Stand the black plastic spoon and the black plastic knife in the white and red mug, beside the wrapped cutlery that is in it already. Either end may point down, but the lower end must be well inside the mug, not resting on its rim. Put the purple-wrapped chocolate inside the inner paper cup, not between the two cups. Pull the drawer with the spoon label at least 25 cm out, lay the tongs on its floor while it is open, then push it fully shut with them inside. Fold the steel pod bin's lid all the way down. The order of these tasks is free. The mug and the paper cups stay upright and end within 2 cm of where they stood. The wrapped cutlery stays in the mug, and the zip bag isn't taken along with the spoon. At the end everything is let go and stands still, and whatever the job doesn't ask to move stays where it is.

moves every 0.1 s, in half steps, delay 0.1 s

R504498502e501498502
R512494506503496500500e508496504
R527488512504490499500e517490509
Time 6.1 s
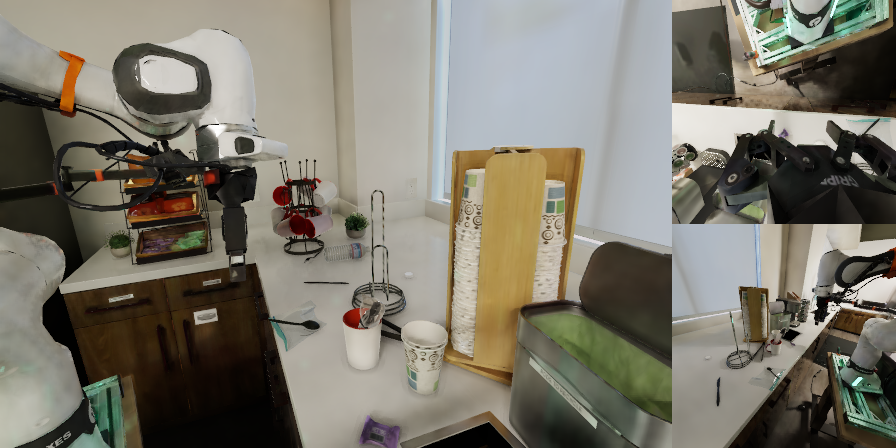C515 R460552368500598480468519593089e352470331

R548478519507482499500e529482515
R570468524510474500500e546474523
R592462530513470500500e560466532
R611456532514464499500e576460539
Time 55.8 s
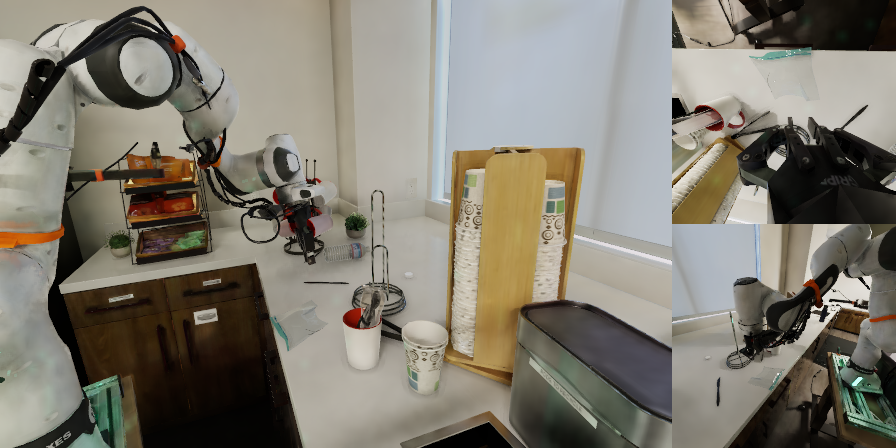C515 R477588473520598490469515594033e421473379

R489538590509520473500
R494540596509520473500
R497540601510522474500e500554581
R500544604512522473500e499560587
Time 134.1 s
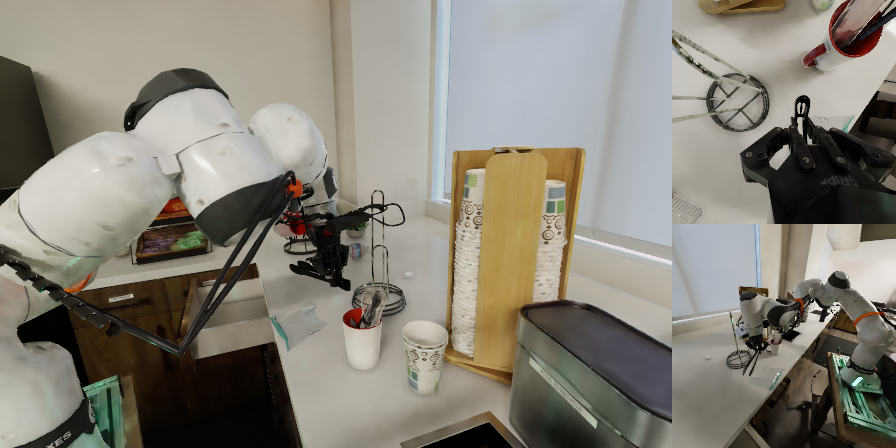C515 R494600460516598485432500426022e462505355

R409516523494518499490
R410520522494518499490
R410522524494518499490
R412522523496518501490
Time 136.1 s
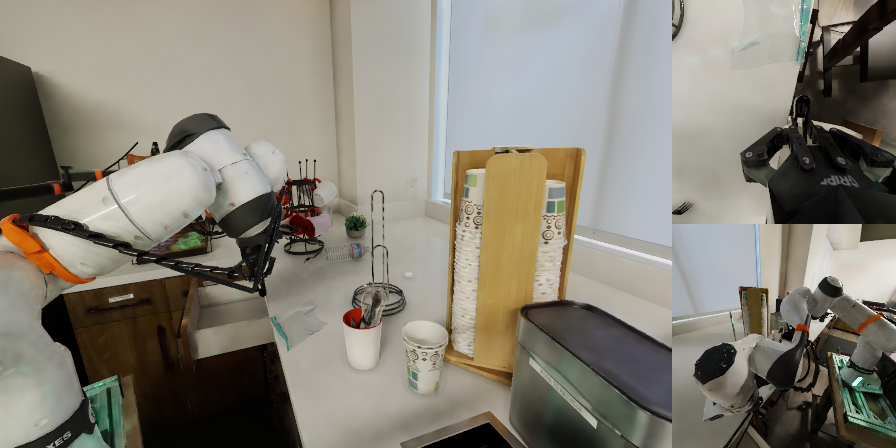C515 R432618493512598481413501451022e451515394

R419522533494520499490
R420522534494522499490
R421524536493522501490e459542558
R421526536493520501490e455544556
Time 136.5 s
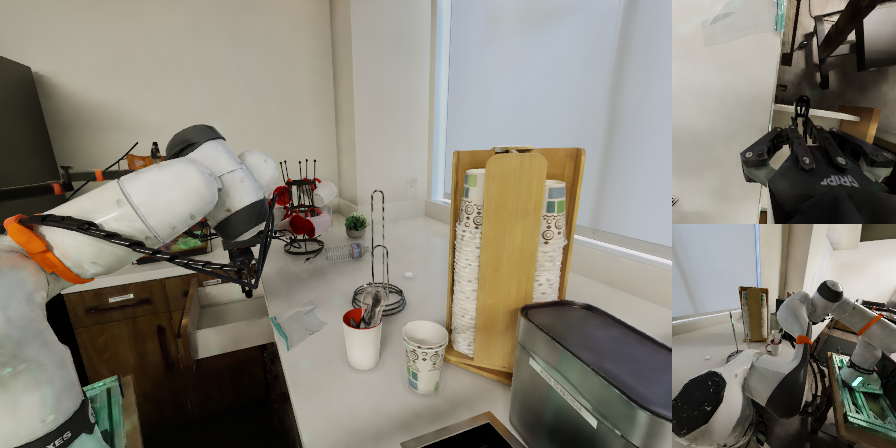C515 R419622499511598481410501457022e445519403

R427528534494520502490
R436542535496518501490
R441552535494516499490
R452554532496514498490
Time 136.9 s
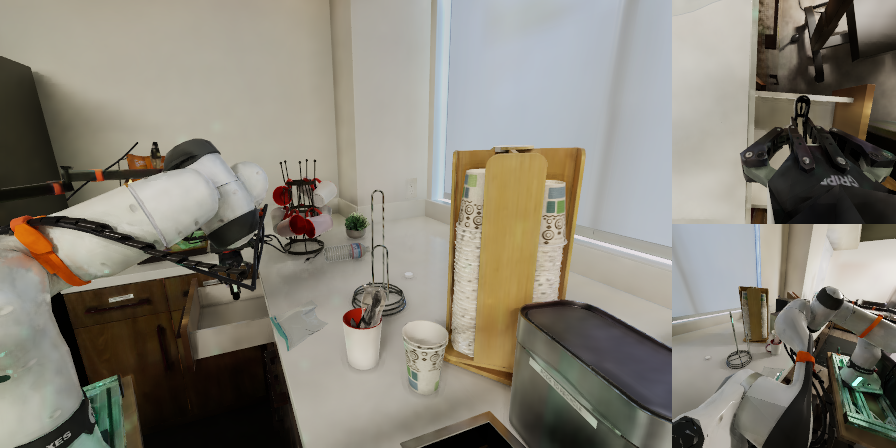C515 R408627505508598479407500463022e439526410

R460564534496510498490
R467572536498508497490
R474572535499508498490
R480570533499506498490
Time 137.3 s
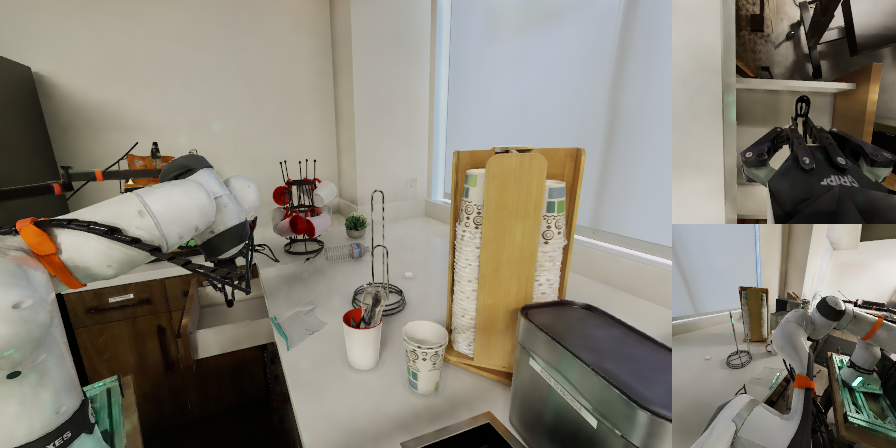C515 R401636510508597477406500465022e431533417

R485566529
R493556523
R498550520
R501544514
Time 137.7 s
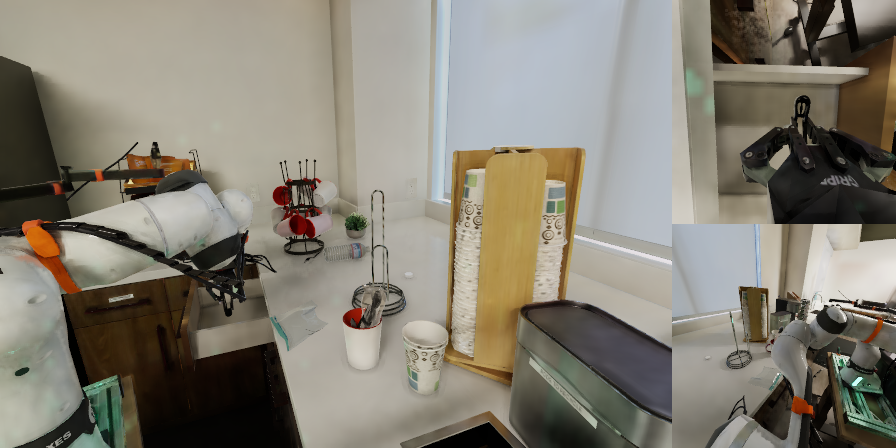C515 R398646513508597476406500467022e425540420

R504540512
R505538509e483512508
R505538509e483508508
R502538506
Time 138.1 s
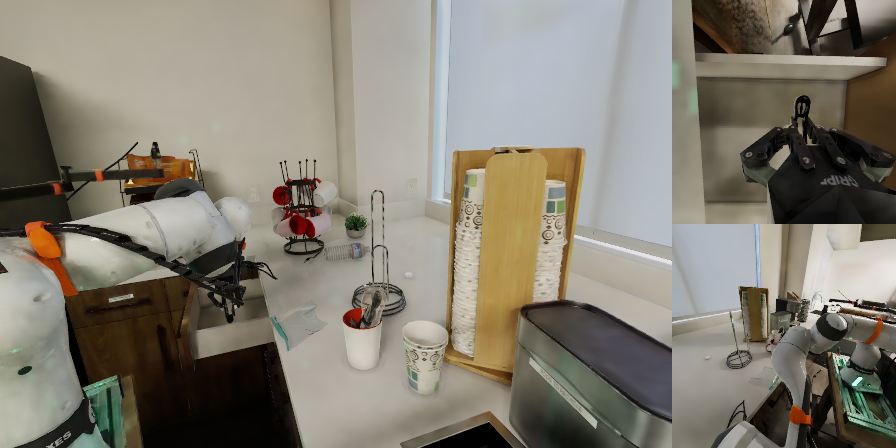C515 R398653514508597477405500467022e423544421

R498534504
R494534502
R494534502
R494526502
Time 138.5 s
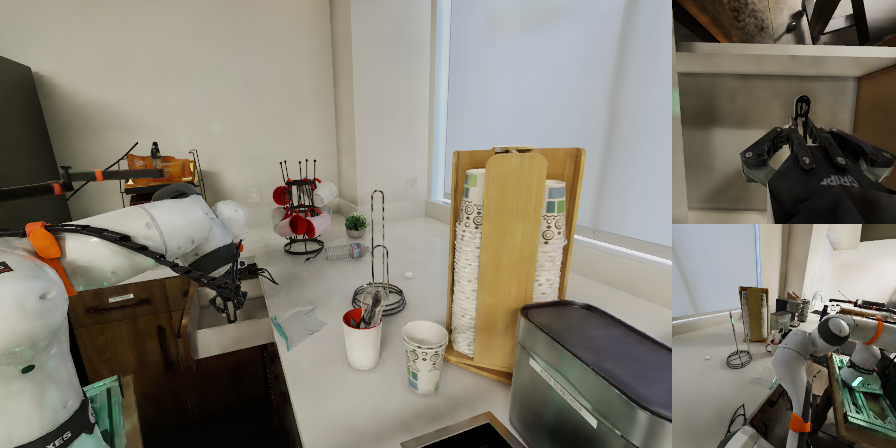C515 R399658514510597477406502467022e421546422

R494524502e486502505
R495520504e485498507
R497516502
R498510501
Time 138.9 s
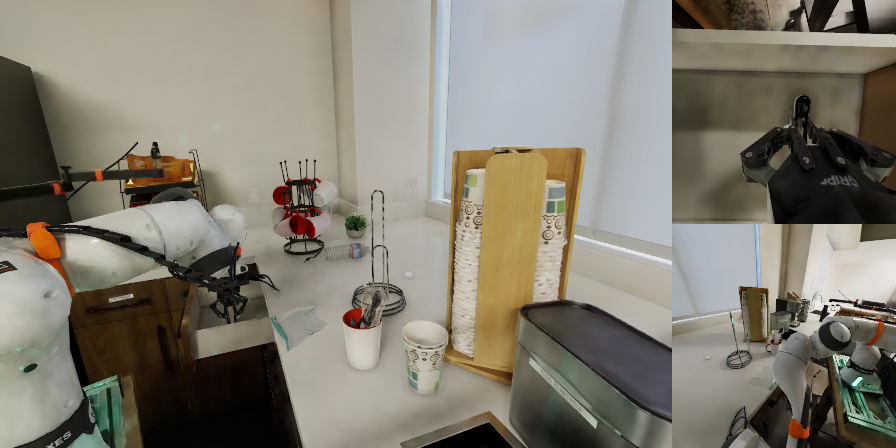C515 R398663514509597477406501467022e419549423

R498508501
R497510500
R497510500
R494510499
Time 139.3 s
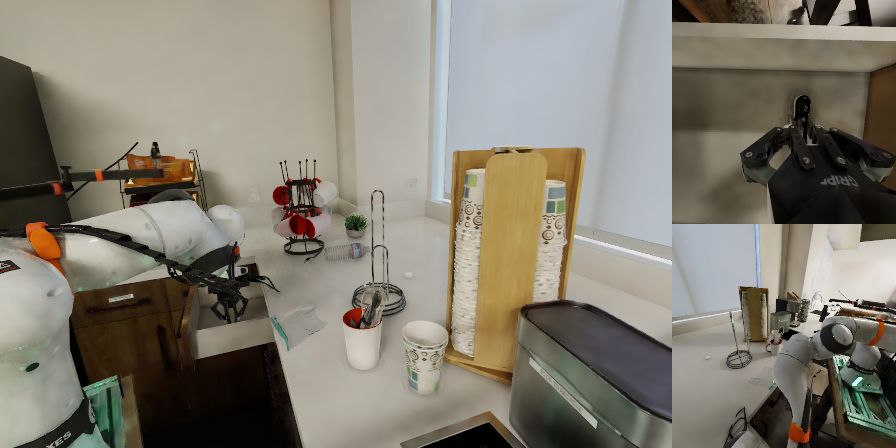C515 R399665514510597477406502467022e417549423

R494506499e492492503
R494504499501502504526e494490502
R494500499500502503526
R499492498500502500526
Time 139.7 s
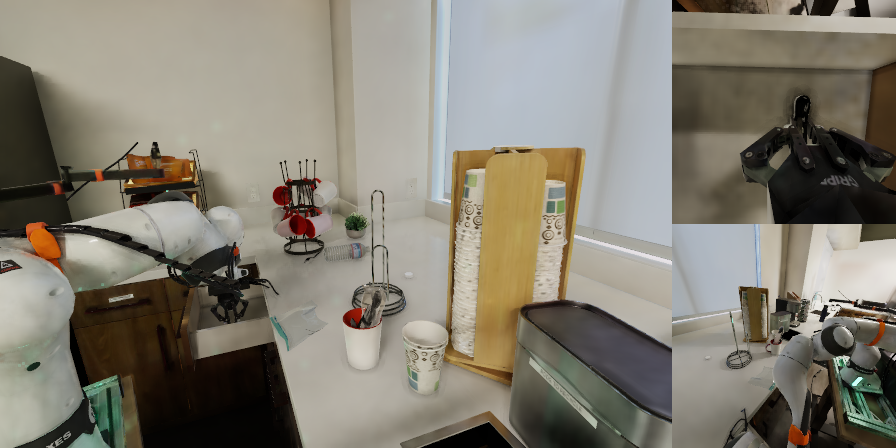C515 R398667514508597478406500467027e416550424

R498490497500502500515
R500492497500500500505
R501496494
R501498494
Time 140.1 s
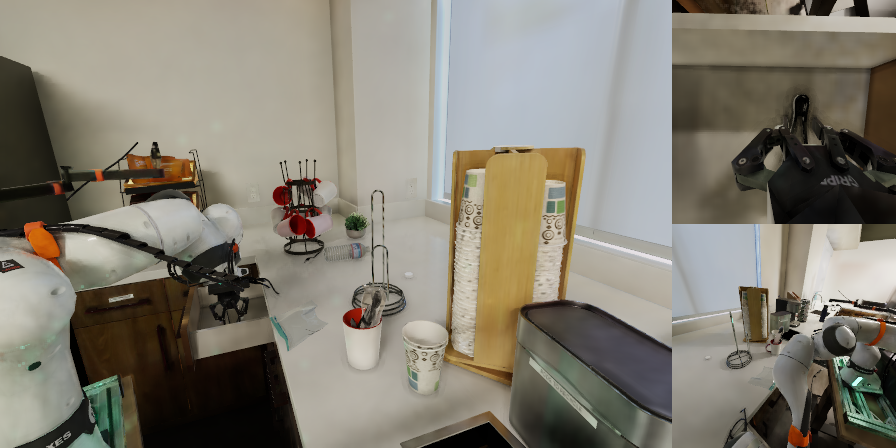C515 R398666515508597478405500468047e416549424

R499502493
R498502494
R498500494
hold
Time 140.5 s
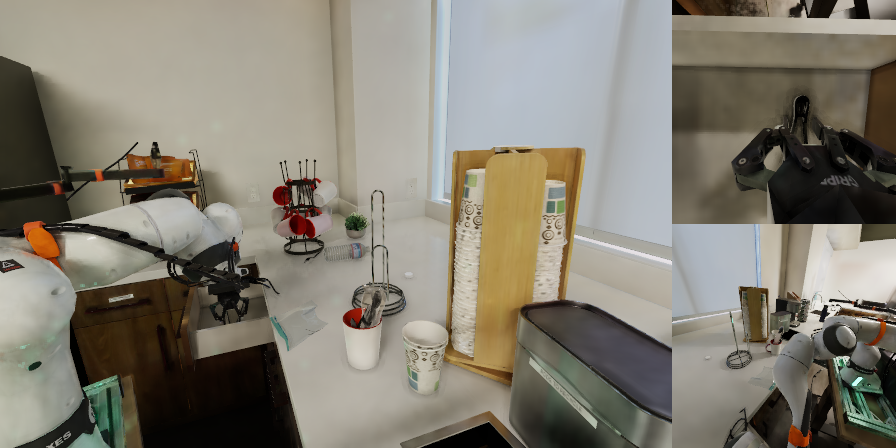C515 R398666515508597478405500468047e416548424

hold
hold
hold
hold
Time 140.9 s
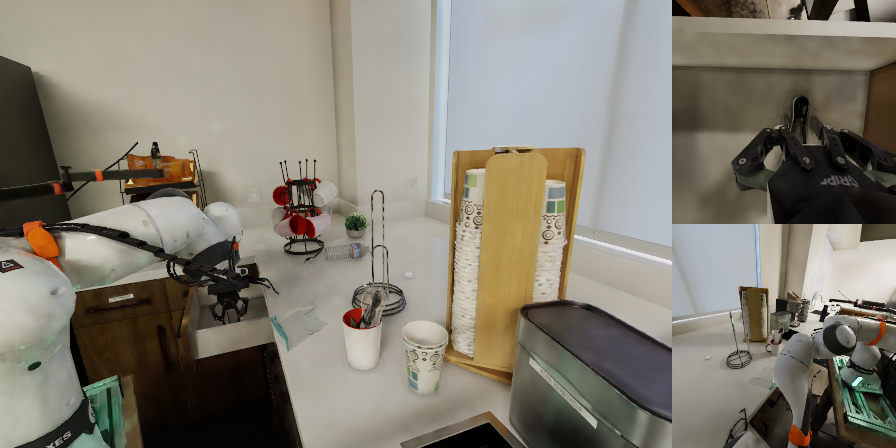C515 R398666514508597478406500467047e416548424

hold
hold
R496500501
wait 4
R498460501
R498422501
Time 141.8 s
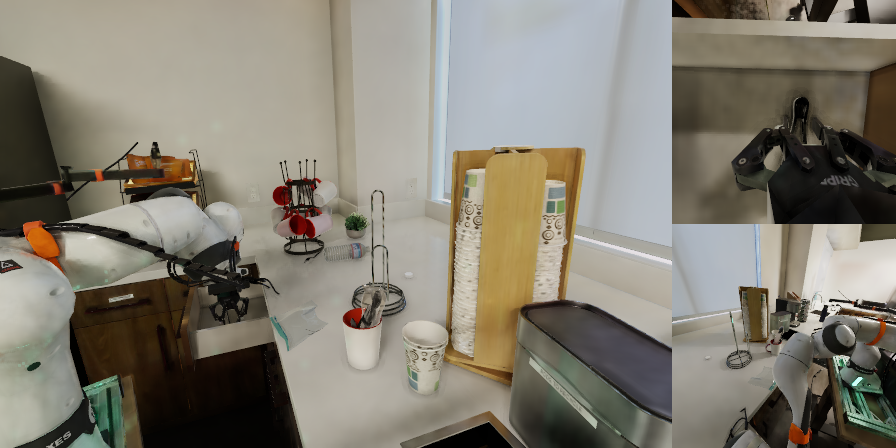C515 R398665514508597478406500467047e417547423

R495386496510502497490
R491362489518502496490
R486356478526500495481
R482362471535498493488
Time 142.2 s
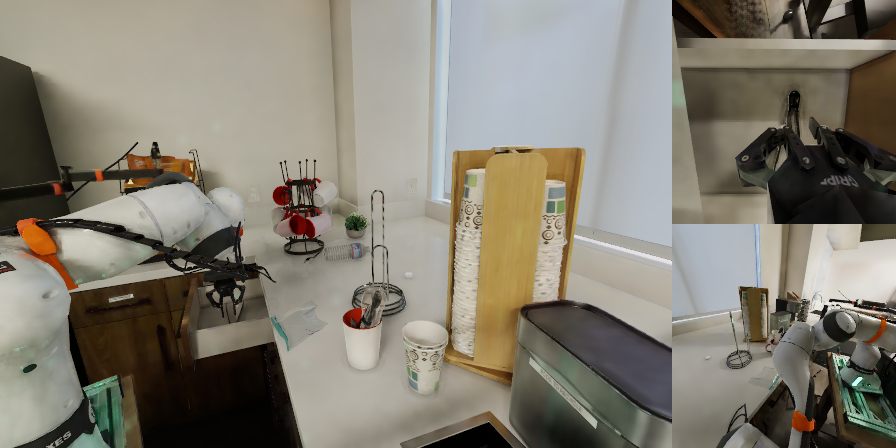C515 R395651517506599484405501469035e422537422

R466394466533496490483
R448422462526496488492
R443448469519496488494
R430468481514496489495
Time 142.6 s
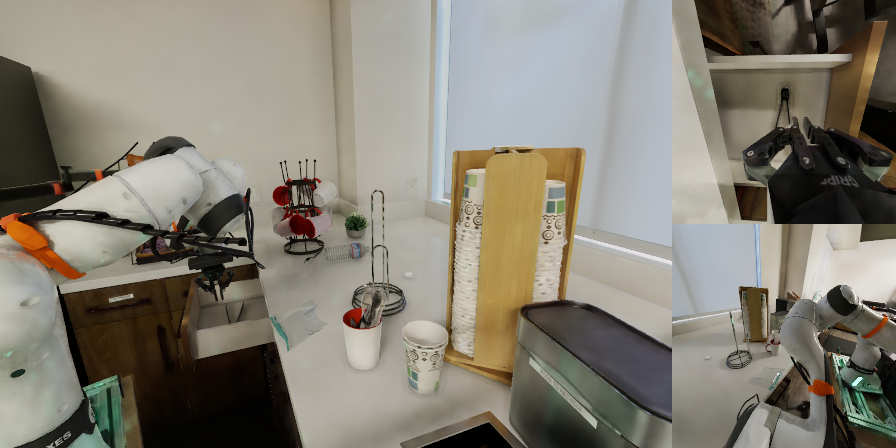C515 R389635514508600498405507470016e429521416

R424480493511498489495
R423488502509498488500
R416492509509498488500
R413492512507498487500
